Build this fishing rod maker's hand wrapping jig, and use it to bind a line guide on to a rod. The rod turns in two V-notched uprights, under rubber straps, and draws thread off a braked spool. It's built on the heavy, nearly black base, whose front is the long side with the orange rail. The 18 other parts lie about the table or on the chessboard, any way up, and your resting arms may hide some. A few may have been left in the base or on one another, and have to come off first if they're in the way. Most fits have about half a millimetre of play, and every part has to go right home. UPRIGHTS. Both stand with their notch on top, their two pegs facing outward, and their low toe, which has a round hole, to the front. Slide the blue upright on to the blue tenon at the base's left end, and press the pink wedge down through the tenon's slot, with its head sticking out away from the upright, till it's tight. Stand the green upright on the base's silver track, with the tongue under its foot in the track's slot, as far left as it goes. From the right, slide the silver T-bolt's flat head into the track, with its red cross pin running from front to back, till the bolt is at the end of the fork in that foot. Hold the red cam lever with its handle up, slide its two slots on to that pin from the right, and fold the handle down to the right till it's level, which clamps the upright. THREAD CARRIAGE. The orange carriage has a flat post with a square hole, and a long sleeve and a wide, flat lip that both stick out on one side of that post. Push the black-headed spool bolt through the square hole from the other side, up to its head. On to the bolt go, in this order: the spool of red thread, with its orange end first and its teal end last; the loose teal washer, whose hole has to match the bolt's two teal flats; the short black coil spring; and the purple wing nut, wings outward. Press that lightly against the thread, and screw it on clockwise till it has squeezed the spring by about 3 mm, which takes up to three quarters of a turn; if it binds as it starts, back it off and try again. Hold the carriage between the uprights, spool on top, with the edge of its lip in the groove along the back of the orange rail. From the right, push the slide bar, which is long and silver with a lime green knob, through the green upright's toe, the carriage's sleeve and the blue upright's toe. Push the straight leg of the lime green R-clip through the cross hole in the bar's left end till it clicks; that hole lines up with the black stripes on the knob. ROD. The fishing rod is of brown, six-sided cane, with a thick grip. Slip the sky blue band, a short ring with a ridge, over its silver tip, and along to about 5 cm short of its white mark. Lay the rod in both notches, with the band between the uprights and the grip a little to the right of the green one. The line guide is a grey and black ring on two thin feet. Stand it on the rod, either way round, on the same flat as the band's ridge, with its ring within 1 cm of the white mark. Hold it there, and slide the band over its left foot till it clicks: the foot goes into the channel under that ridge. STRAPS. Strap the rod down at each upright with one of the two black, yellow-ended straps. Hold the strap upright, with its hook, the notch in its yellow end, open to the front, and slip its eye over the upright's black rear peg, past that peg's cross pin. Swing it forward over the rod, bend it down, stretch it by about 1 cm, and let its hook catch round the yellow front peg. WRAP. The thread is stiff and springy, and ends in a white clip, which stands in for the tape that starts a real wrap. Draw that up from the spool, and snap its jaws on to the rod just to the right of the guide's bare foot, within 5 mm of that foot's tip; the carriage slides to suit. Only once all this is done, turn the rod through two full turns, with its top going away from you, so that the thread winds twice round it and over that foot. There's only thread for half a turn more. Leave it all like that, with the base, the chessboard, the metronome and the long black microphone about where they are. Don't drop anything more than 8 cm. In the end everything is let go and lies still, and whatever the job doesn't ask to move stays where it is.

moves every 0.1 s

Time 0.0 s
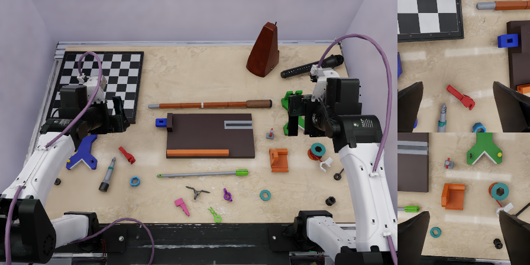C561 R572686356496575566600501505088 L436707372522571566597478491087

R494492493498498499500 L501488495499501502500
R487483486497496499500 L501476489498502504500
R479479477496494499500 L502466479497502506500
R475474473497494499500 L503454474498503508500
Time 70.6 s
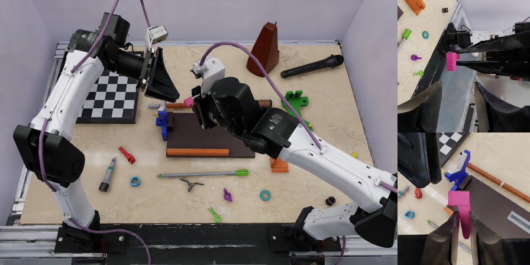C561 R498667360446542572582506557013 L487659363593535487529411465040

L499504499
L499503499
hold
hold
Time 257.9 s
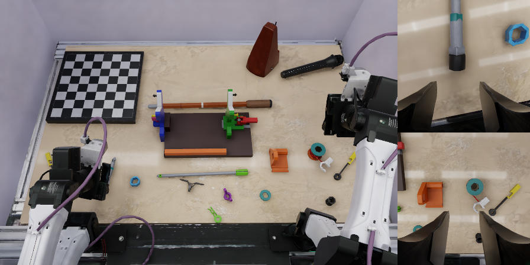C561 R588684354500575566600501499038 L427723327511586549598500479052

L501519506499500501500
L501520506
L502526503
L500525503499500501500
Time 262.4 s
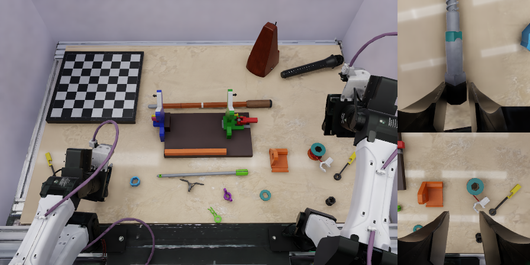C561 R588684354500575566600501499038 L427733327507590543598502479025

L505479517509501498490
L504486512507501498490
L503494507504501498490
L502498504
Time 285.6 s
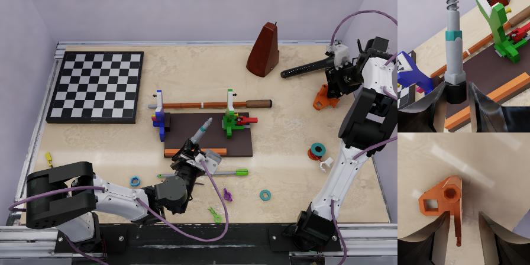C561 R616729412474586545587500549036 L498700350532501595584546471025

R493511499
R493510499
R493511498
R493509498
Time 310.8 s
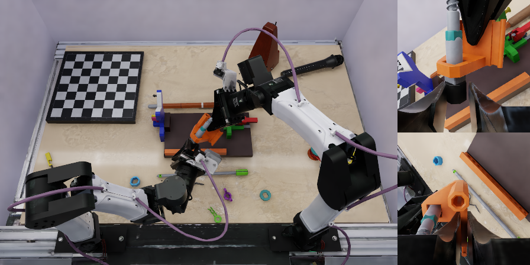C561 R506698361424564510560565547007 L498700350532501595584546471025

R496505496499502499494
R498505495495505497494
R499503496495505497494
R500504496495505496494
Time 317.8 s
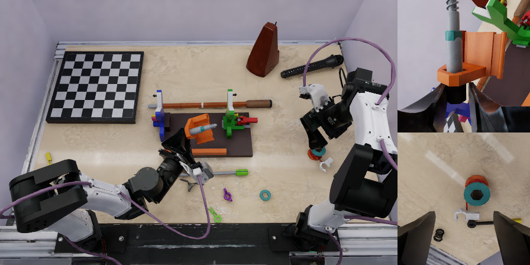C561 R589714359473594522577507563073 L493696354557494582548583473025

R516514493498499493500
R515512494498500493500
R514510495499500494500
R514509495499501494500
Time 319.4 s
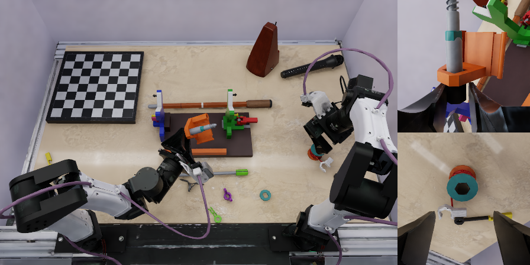C561 R596719358483596522577499564073 L493696354557494582548583473025

R498500498
hold
hold
hold
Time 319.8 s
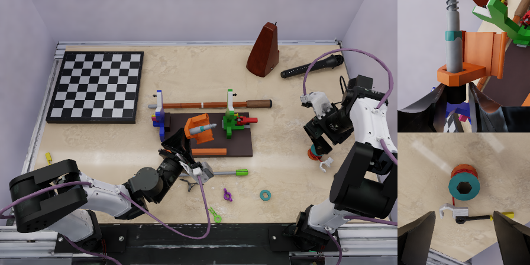C561 R596719357482596521577500564073 L493696354557494582548583473025

R497510502
R496519504
R496519505500500499500
R498519509
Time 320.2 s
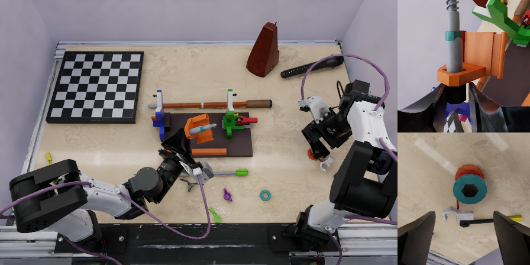C561 R595723355482597519577502564073 L493697354557494582548583473025

R498517512
R499519511
R499518510
R500513510
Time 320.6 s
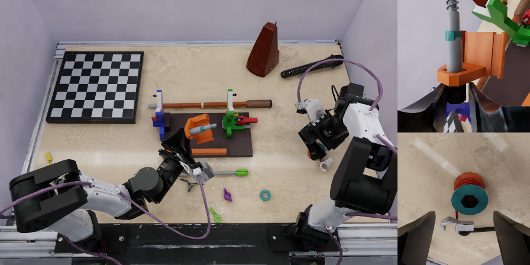C561 R594728356482597519577502564073 L493697354557494582548583473025

R500511510
R499511509
R499512508
R498514507
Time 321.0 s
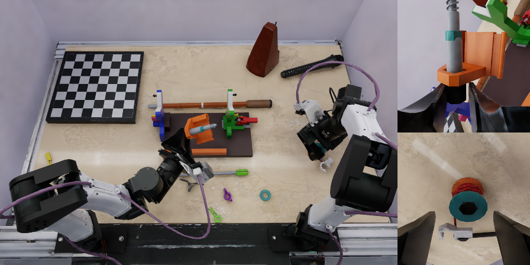C561 R594730357483597519577501564073 L493697354557494582548583473025

R499512508
R499509507
R500506507
R500504506
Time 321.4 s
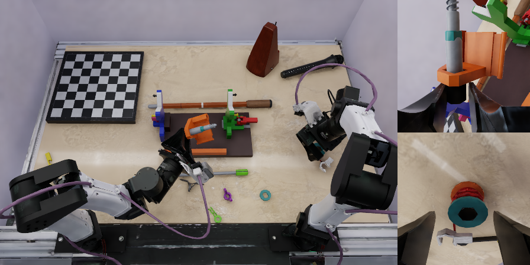C561 R594732357483597520577501564073 L493697354557494582548583473025

R500503506
R499504505
R499503505
R500502503
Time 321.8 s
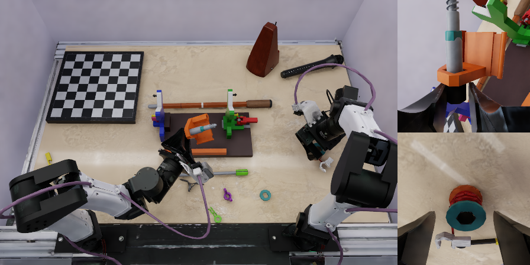C561 R594733359483596520577500564073 L493697354557494582548583473025

hold
hold
hold
hold
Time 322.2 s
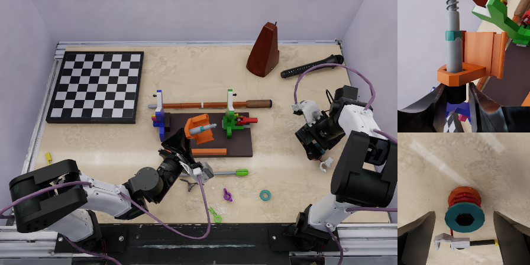C561 R594733359483596521577500564073 L493697354557494582548583473025

R500500500499500500461
R500500500499500500461
R500500500499500500471
R500499500499500500489
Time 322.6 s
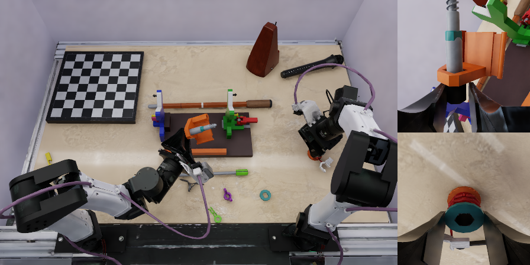C561 R594733359483596520577500564046 L493697354557494582548583473025

R500500500499500500489
R500499500499500500489
R500492500
R500484500
R500477500
R500470502
R500475503
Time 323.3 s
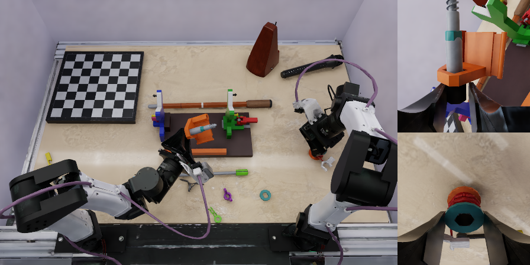C561 R594729358483597517577502564046 L493697354557494582548583473025

R500481502503500500490
R500486502503500500490
R500486503504500499490
R501486505505500499490
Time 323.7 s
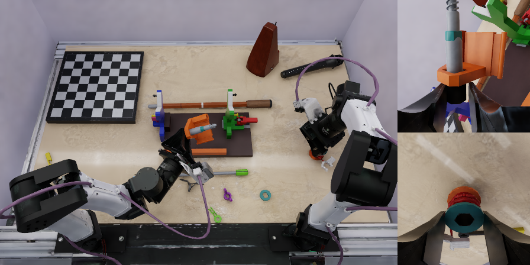C561 R594729357482597515577504564046 L493697354557494582548583473025

R501486505505500499490
R501487506505500499490
R501490505504500499490
R500496503
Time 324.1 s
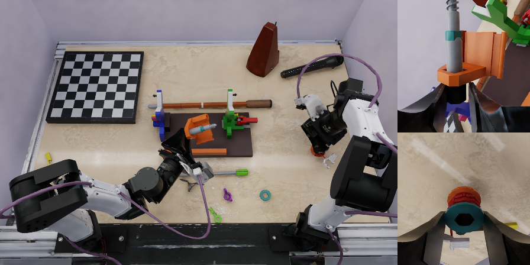C561 R594725359484597520577500564046 L493697354557494582548583473025

hold
R499502500
R499502500
R499502500
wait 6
R495495499496506504490
R491487499492512507490
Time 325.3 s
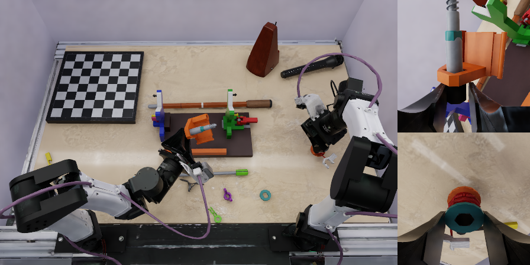C561 R594724359483597519579501562046 L493697354557494582548583473025

R484481498489518510490
R477479497487521512490
R469480491485523513490
R465481488483524514490
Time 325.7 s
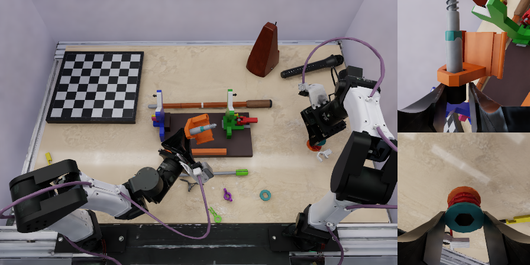C561 R588717360479597515588512546046 L493697354557494582548583473025

R462480488483525514490
R461480488483525515490
R458479488482525515490
R457478489482525515490
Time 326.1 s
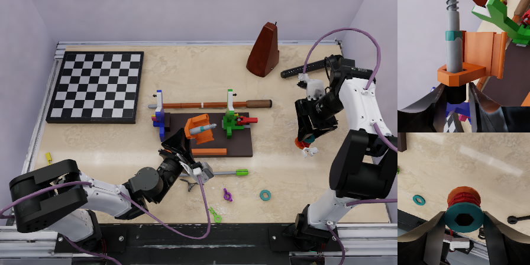C561 R578711359471595509593526524046 L493697354557494582548583473025

R456477490482525514490
R455476490482526514490
R455475490482526514490
R455474491482526514490
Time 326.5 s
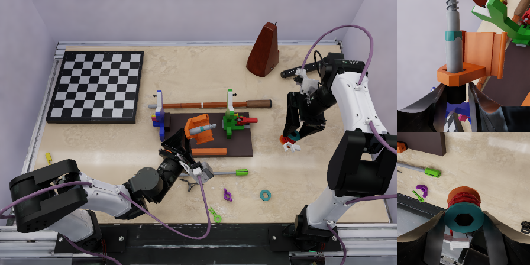C561 R565705358462592504592538499046 L493697354557494582548583473025

R456472492483526514490
R456471493483526514490
R456469494483526514490
R457467494484526514490
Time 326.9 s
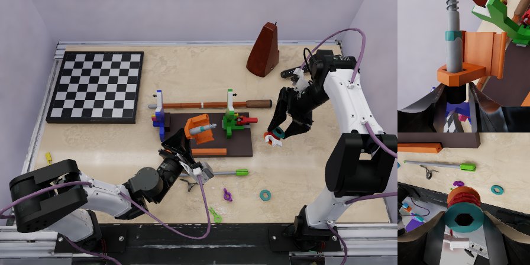C561 R554700356454589501586545476046 L493697354557494582548583473025

R457465495485526514490
R458464494486526514490
R459463495486525514490
R460463496487525515490
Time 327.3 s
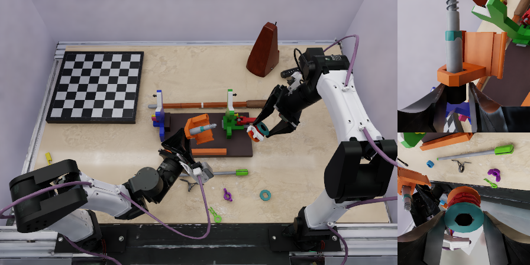C561 R541691355444583501571548448046 L493697354557494582548583473025

R462466497486525515490
R463468499486526515490
R467475499487524514490
R472482499488521512490
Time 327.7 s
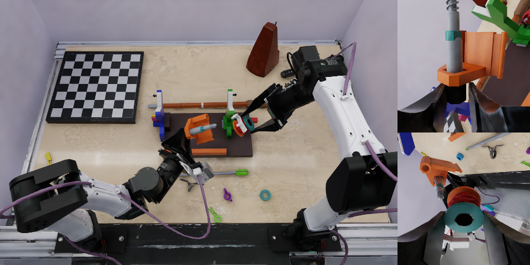C561 R530683354437577505552548429046 L493697354557494582548583473025

R477488499489517511490
R483491501492513509490
R486494501493511508490
R488495501494510507490
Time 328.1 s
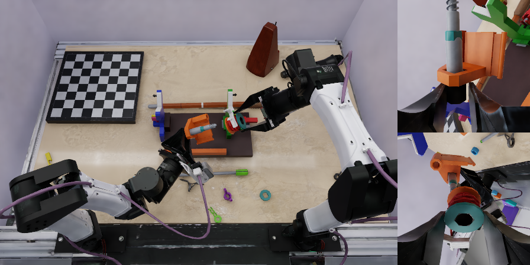C561 R525681354433574508539544419046 L493697354557494582548583473025

R487496500495510507490
R487496499495509507490
R488496499496509508490
R490496500497507507490
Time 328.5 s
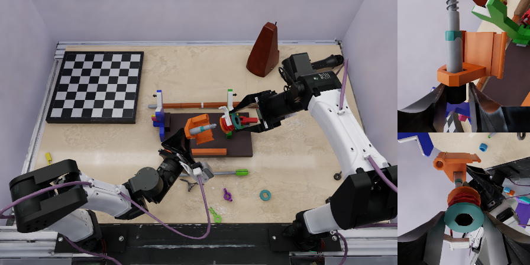C561 R522680354431572510530541414046 L493697354557494582548583473025

R493497501498505506490
R495497501499502504490
R497497500500501504490
R498498499500500503490
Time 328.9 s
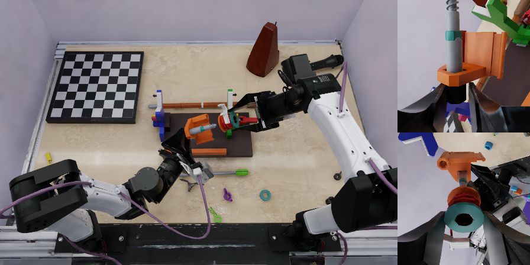C561 R521680355430571512526540412046 L493697354557494582548583473025

R498499498500499503490
R498499498501499503490
R498499498
R499499498
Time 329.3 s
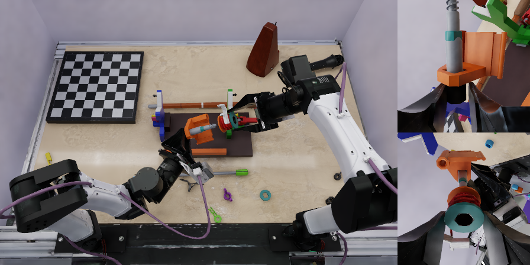C561 R521680354429570511526541412046 L493697354557494582548583473025

R499498499
hold
hold
hold
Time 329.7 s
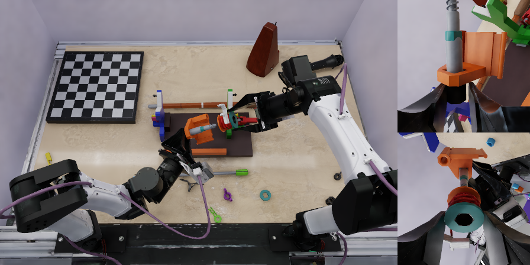C561 R520679354428569512525542413046 L493697354557494582548583473025

hold
R498503500
R496505501
R496504501
R495504502
R494504503500502499490
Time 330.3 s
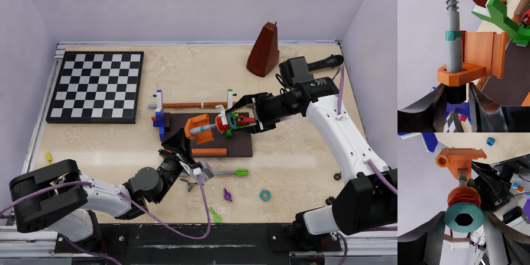C561 R519680354428568511526542413046 L493697354557494582548583473025

R495504502
R498504502
R501502504
R502502504
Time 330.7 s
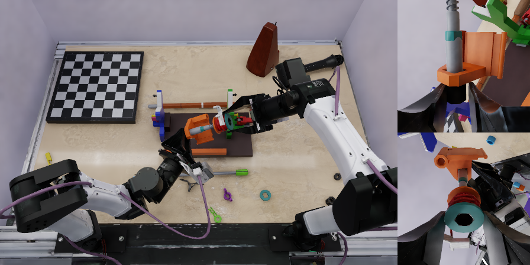C561 R517681354427568511525541412046 L493697354557494582548583473025

R502502503
R502502503
R502502502
R502502502
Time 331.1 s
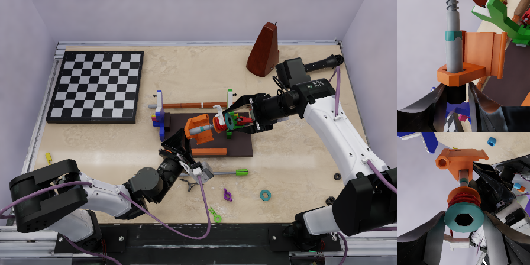C561 R518681354428568512525541412046 L493697354557494582548583473025

R502502501
R501501501
hold
hold
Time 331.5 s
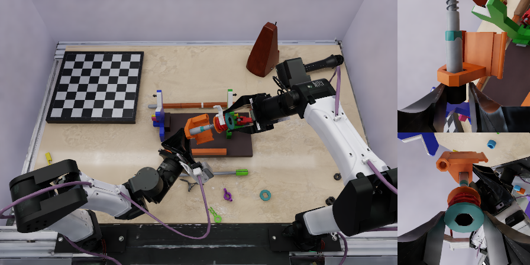C561 R518681355429569513525541412046 L493697354557494582548583473025

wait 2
R499501500501500499490
R498503501501501498490
R496502501501500500490
R493502500500500502490
R493502498499499502490
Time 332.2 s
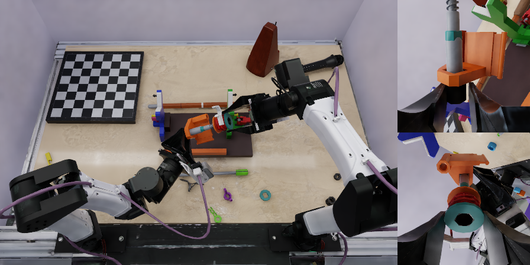C561 R517682355429570513525542412046 L493697354557494582548583473025

R492502497498497502490
R493502498499498500490
R494504500499499498490
R493504502500501499490
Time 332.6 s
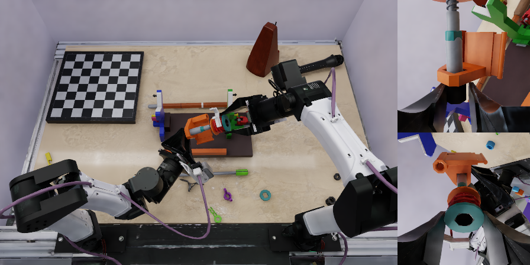C561 R516683354429570512526542413046 L493697354557494582548583473025

R493504504501502500490
R492504503500501502490
R492503501499500503490
R495501501
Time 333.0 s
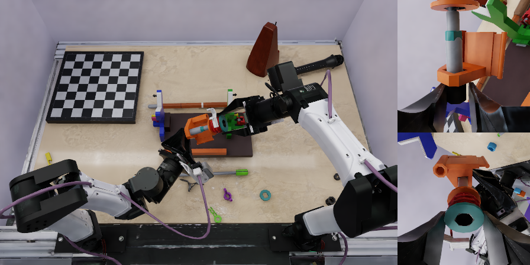C561 R514684354429570513525542413046 L493697354557494582548583473025

R497500501500499500490
R498500500
R498501500
R498500500
R498500500
R498500500
hold
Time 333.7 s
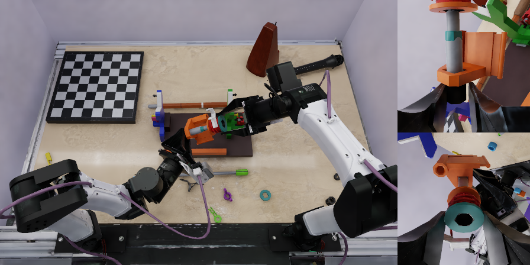C561 R514684354429569513525542413046 L493697354557494582548583473025

hold
R498501501499501499490
R496502502500502498490
R494501501501502501490
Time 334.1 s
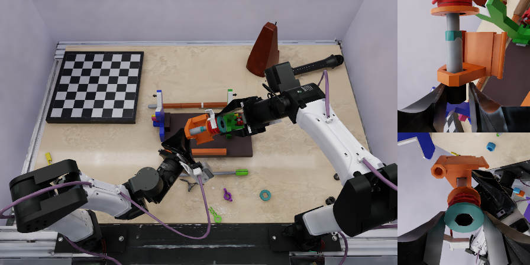C561 R513685354430570512526541412046 L493697354557494582548584473025

R493501502501501503490
R493502502500500503490
R493505500499498502490
R492508499498499500490
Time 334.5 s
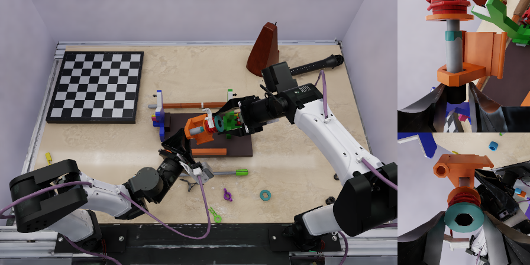C561 R511685354429570512526542413046 L493697354557494582548584473025

R492509500499500498490
R492507501501502499490
R493505503502504501490
R492506502501503503490
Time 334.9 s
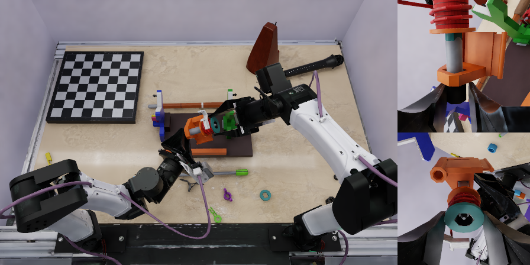C561 R509687355430570512526541413046 L492697354556494582548583473025

R491506500499501505490
R494503500500500503490
R498502500500500501490
R499502499
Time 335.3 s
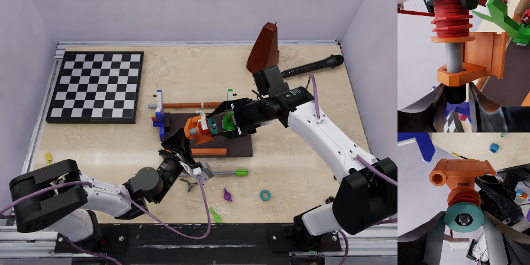C561 R507687355429570513525541413046 L492697354557494582548583473025

R499502499
R499502499
R499502499
R499502500
R499502500
R499502500
R499502500
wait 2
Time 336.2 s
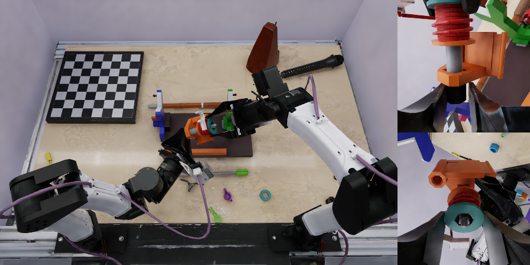C561 R507688355429569513525542413046 L493697354557494582548583473025

R497503500500501499490
R493505500500502498490
R489507500500501500490
R488507501500501502490
